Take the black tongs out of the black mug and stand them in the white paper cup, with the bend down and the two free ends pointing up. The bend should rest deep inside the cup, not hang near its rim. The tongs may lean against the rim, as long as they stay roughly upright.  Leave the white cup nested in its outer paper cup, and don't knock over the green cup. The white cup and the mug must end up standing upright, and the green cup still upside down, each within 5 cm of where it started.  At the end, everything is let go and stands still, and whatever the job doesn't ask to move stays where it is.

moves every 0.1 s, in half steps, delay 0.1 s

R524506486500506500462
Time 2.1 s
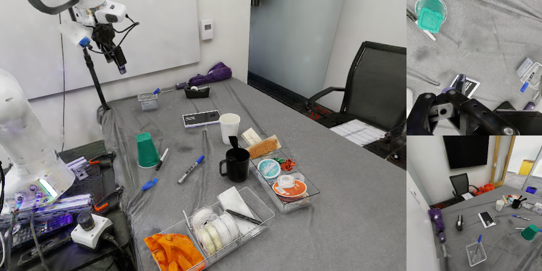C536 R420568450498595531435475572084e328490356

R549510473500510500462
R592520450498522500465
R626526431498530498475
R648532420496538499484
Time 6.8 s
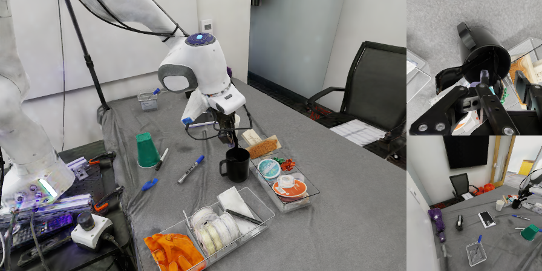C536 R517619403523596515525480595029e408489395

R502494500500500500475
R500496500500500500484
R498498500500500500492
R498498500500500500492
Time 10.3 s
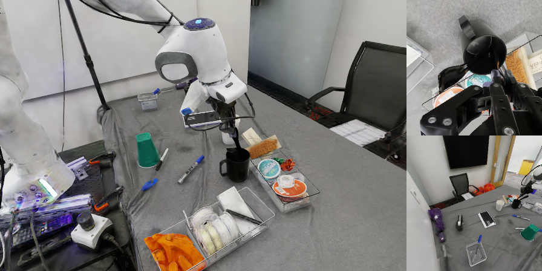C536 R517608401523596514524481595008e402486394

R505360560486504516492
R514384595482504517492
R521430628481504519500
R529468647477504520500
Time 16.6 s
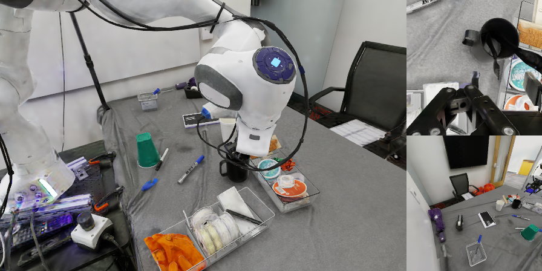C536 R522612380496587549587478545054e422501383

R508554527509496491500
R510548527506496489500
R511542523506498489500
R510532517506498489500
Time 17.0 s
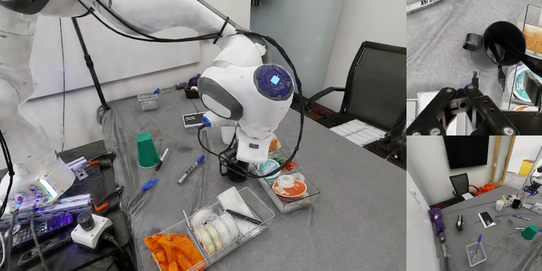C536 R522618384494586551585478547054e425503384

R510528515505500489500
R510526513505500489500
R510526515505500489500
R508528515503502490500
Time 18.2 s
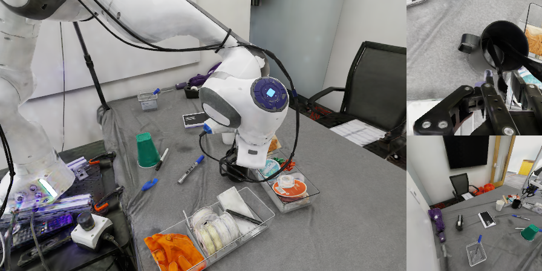C536 R523624387496585552585475547019e427506385

R500506502501500496485
R500502500502500498491
R500502500502500498492
R498502500502500500492
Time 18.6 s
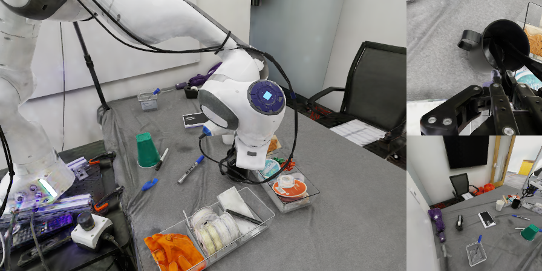C536 R523625388498585552584473547008e427506385

hold
hold
hold
hold
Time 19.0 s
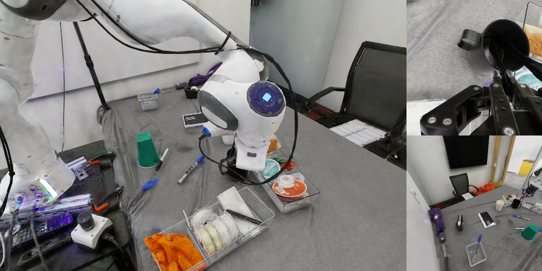C536 R523625387498585553584472547008e427505384

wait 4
R498482498
R499462494
R501424490496500499492
R500386486492500497492
R494348489483500496492
R487322494475502496492
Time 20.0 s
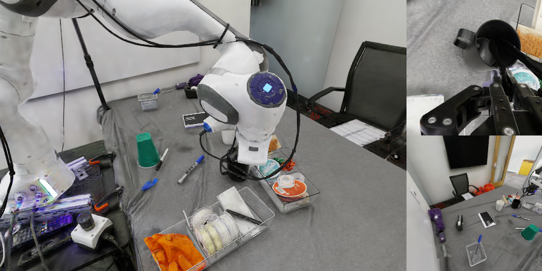C536 R525618387501586552583471548008e424502385

R476326532471502494492
R467340565467504495492
R462378602464504491492
R461412623462506489492
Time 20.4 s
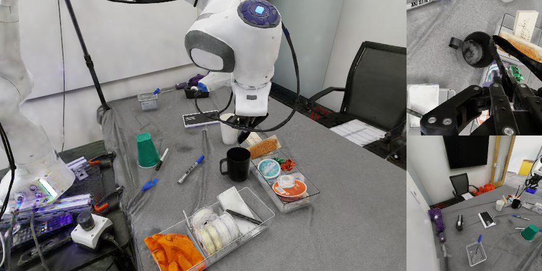C536 R525598390504590542581472552008e414493387

R461444635462506489492
R461462637462508487492
R465474636464508487492
R469476636463508485492
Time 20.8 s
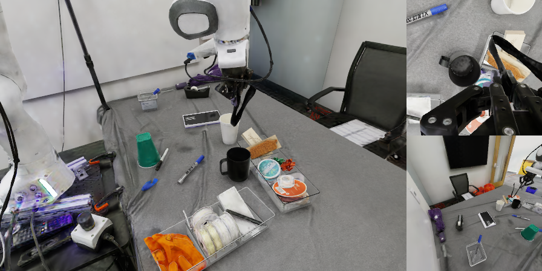C536 R520588415510597523579479557008e400485395

R475480633467508484492
R479482632467508484492
R485488619474508488492
R493490604476508489492
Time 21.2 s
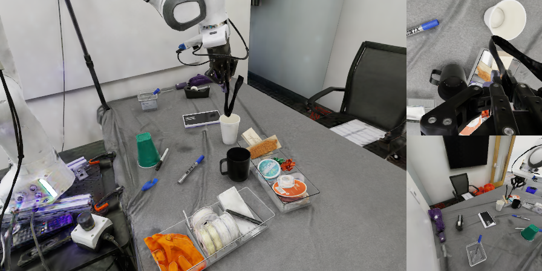C536 R514587439516599507578483561008e396483401

R505494574482508490492
R519496550487508492492
R529494522491508493492
R533490503493508495492
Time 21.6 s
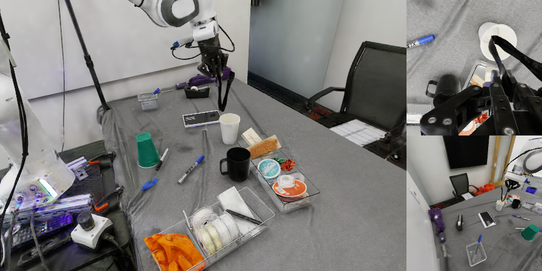C536 R509589453518598500577486562008e395484405

R534486495493508495492
R531484493495508495492
R531482491495508495492
R529484492495508495492
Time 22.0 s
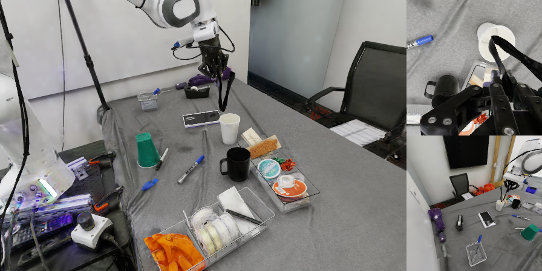C536 R510589453519598499577486562008e396485407

R525486492495506497492
R516492496
R506498497
hold
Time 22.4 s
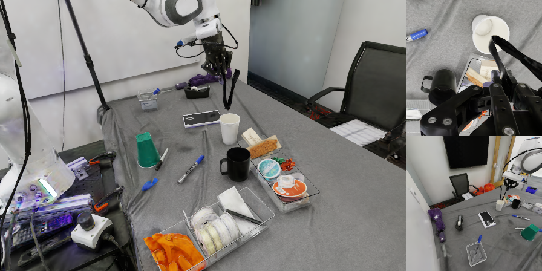C536 R514587453521598498579484560008e396485407

R494500499
R494498499
R496498499
hold
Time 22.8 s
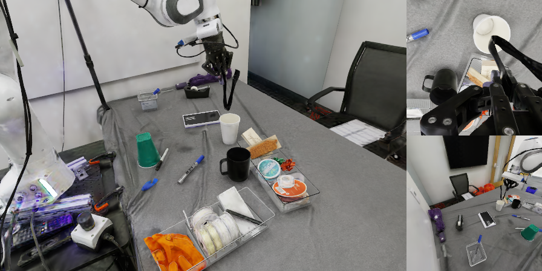C536 R514587453521598497579485560008e397486408

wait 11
R502518500
R508536499498500498492
R508568501496500499492
R512596502493500497492
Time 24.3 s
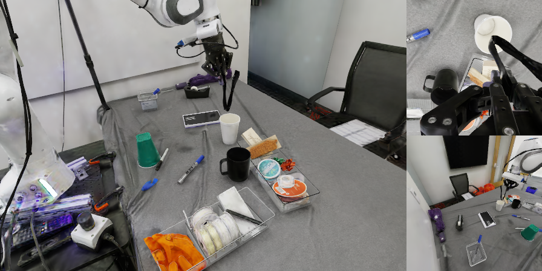C536 R514589452520598496579486560008e397486408

R515614506493500495492
R515624508495500493492
R515620508497500494492
R515614506499502494492
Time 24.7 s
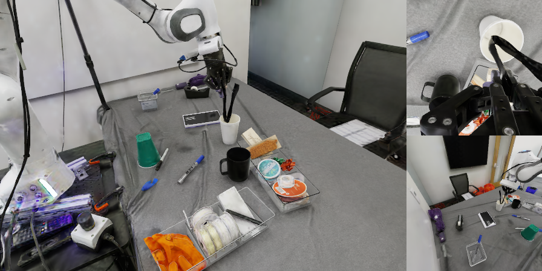C536 R514603452520598493579489561008e402490412

R515596504
R513582504501502494492
R511560505
R511546505
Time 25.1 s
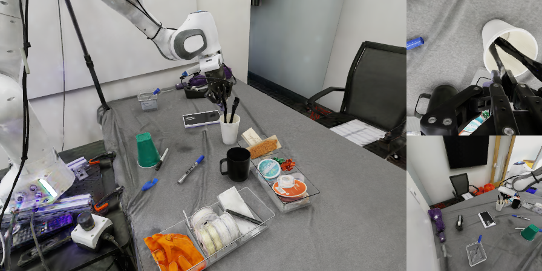C536 R514616452520598491578489561008e406494417

R509528505
R509518505
R509512505
R509510505
